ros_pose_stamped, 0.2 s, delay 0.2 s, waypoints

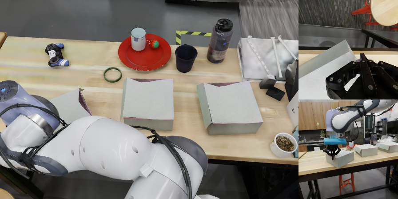R 535 415 84, 11 8 -99, 32 94 11, 0. Camera 5 175 941, 55 -19 -81, -32 -95 0
pose: {position: {x: 0.5352, y: 0.4149, z: 0.0839}, orientation: {x: 0.163, y: 0.984, z: 0.050, w: 0.048}}
gripper: {position: 0.0000}

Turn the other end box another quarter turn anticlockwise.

pose: {position: {x: 0.5377, y: 0.4173, z: 0.0826}, orientation: {x: 0.163, y: 0.984, z: 0.052, w: 0.047}}
